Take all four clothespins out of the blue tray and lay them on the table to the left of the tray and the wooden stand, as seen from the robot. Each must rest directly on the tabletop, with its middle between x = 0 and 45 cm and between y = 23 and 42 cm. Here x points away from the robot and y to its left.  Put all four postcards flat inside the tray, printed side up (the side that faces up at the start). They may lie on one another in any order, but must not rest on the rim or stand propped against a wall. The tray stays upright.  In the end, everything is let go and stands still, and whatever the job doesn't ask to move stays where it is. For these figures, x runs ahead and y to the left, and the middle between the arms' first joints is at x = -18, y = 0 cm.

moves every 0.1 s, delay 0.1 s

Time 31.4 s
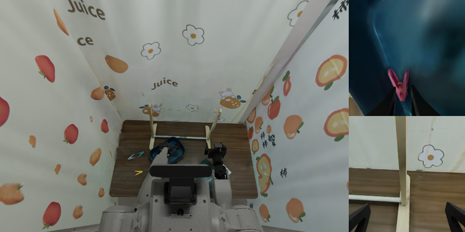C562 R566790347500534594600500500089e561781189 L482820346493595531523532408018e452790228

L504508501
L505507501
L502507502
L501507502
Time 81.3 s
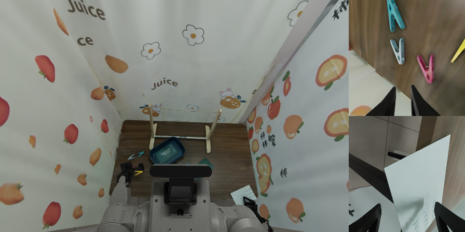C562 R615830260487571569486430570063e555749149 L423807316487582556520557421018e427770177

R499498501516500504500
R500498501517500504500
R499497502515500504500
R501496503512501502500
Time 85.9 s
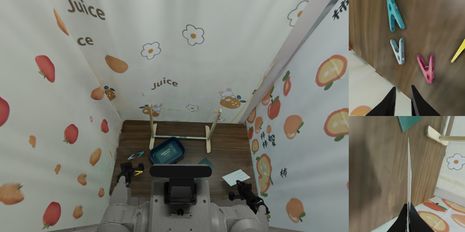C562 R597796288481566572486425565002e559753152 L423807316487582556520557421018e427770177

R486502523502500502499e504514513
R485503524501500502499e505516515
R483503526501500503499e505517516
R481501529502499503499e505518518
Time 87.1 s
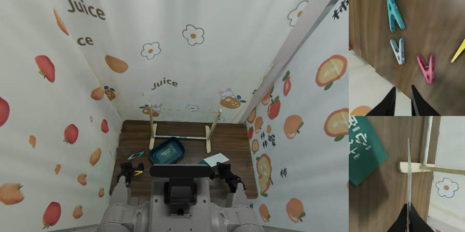C562 R569800318472562574495423563002e564771172 L423807316487582556520557421018e427770177

R464492533500497502499e508519532
R462490533501497502499e508518533
R462489532501497501499e508517533
R461489529500497501499e508516534
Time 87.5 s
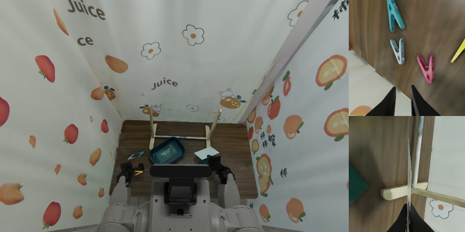C562 R554798329467562572495423564002e566778183 L423807316487582556520557421018e427770177

R460488528500497501499e508515535
R460487526501497500499e508514536
R460487524500496500499e509513536
R460487521500496499499e509512537
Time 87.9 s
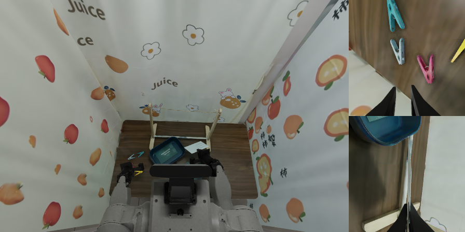C562 R537795338464562569494424565002e568783196 L423807316487582556520557421018e427770177

R460486519500496499499e510511538
R461486516500496498499e510509538
R463487514500496497499e510508538
R464488513500497497499e510507539
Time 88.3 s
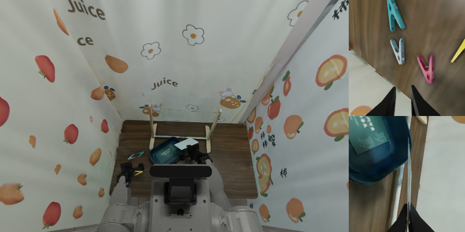C562 R520791344461564566489426566002e572787209 L423807316487582556520557421018e427770177

R465489510500497497499e510505538
R468490508500496496499e510504538
R470491506500496496499e510502538
R472492505500497495499e510501538
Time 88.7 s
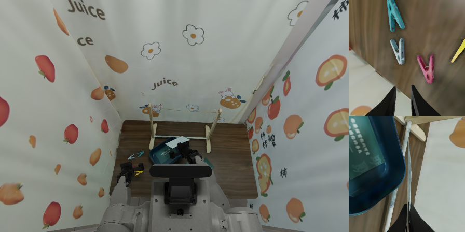C562 R505788345460567562483428567002e575789222 L423807316487582556520557421018e427770177

R474493503500497495499e510500537
R477494502500497495499e510499536
R480496501500498494499e511498535
R482498500500498494499e511497534
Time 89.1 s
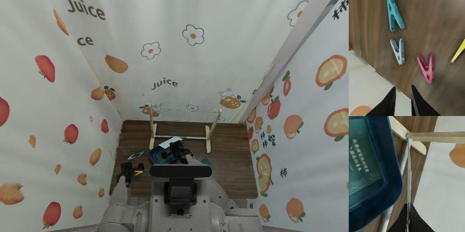C562 R494787344462571559476431568002e578789234 L423807316487582556520557421018e427770177

R484499499501498494499e510496533
R487500500501499494499e511495532
R490502499500499494499e510494531
R492502499500499494499e510493530
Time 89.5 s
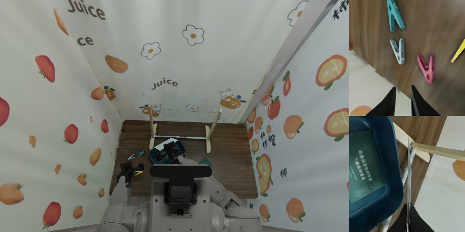C562 R486788342466575557469434568002e582787246 L423807316487582556520557421018e427770177

R494502499501500494499e510493528
R495503499501500494499e510492527
R497505499501500494499e509492525
R500505501501500494499e509492523
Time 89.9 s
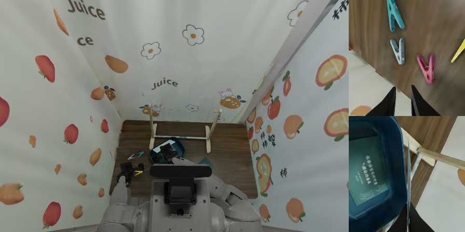C562 R482790339471578556464437569002e585785255 L423807316487582556520557421018e427770177

R501505501501500494499e509492522
R502504501501500495499e509492521
R502504501502501495499e508492519
R504504501502501496499e508492517
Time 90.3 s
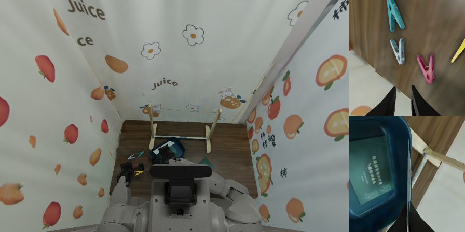C562 R481793338476579556460439569002e587782262 L423807316487582556520557421018e427770177

R504505501501500496499e507493515
R505504502500500496499e506493513
R504504502500501497499e505494512
R503502502501501498499e504495511
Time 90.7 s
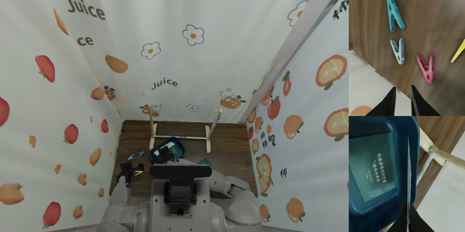C562 R482796336481580556457442569002e590780267 L423807316487582556520557421018e427770177

R503502502e504496508
R504501502501500498499e503496506
R503501503e502497505
R502500502e501498503
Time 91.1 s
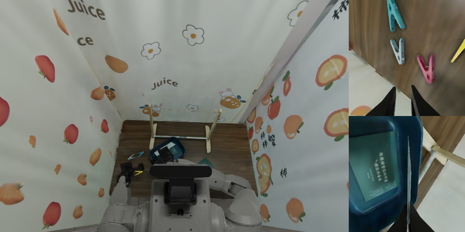C562 R482796336483580557456442569002e591779270 L423807316487582556520557421018e427770177

R502499503
R502499502
R502499502
R501499502
hold
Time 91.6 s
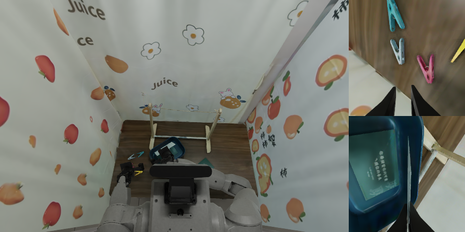C562 R483797337483580557456442568002e591778270 L423807316487582556520557421018e427770177

hold
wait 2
R500511501
R500521502
R502526501e493511476
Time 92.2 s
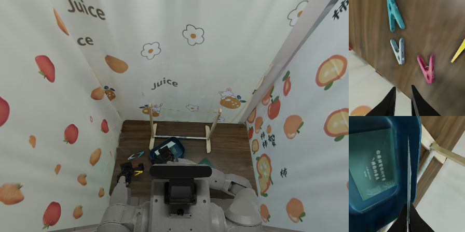C562 R483797338483579559456441567002e591779269 L423807316487582556520557421018e427770177

R502522497e491513472
R499518494
R494515493
R496511499
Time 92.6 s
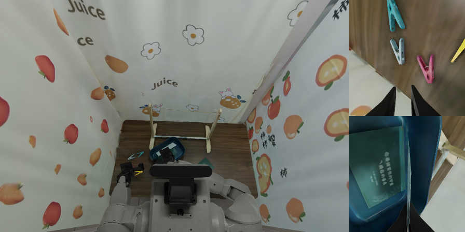C562 R484806338484580558456442569002e589782262 L423807316487582556520557421018e427770177

R498509502e490507485
R498508500e489508483
R495510496
R494512493
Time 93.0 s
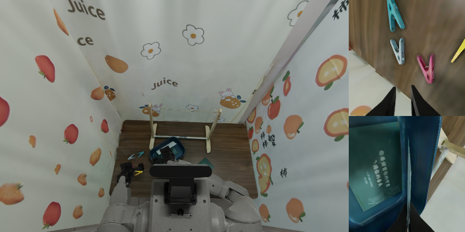C562 R484807340484579559457441568002e587783259 L423807316487582556520557421018e427770177

R497508499
R498504500
R498501499e494503494
R498501498e495503494
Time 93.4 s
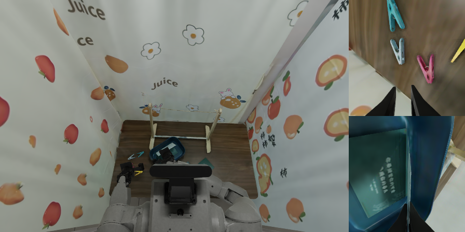C562 R484810340484580558456442568002e586784258 L423807316487582556520557421018e427770177

R497501496
R497502496
hold
hold
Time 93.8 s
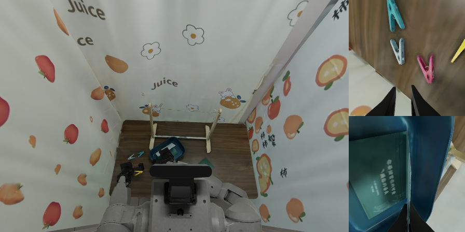C562 R483810339484580558456442569002e585784257 L423807316487582556520557421018e427770177

hold
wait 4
R500507500491498498540
R500514500482496497540
R502515498478496497536
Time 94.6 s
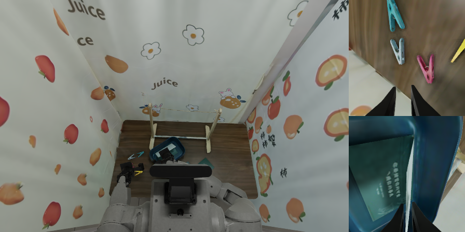C562 R483812338484583554455445571010e585785257 L423807316487582556520557421018e427770177

R505508500481496497516
R508505494486497498506
R509504489491498499500
R509495488496499499500
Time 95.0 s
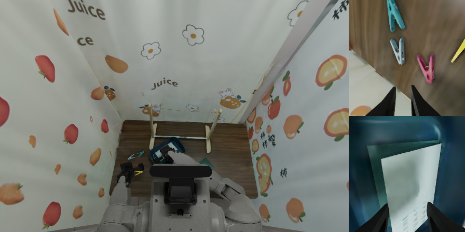C562 R485817337485595527449469580046e582783263 L423807316487582556520557421018e427770177

R509487487e515494506
R506468492e514491516
R505455497
R503443507
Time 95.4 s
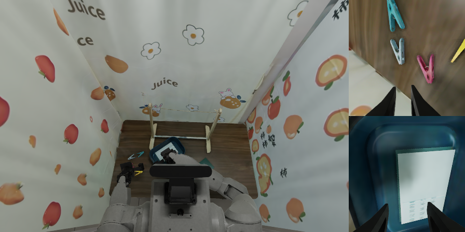C562 R487814329486597522447474581046e586782264 L423807316487582556520557421018e427770177

R501443505
R500466502e507487527
R498486502e507490518
R502498503
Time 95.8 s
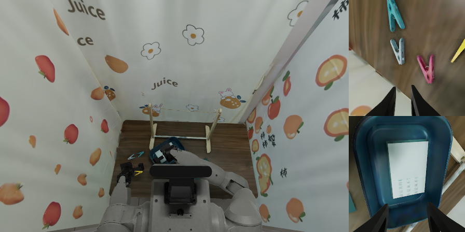C562 R487794330484596524447471580046e587779273 L423807316487582556520557421018e427770177

R505500503
R502501500
hold
hold
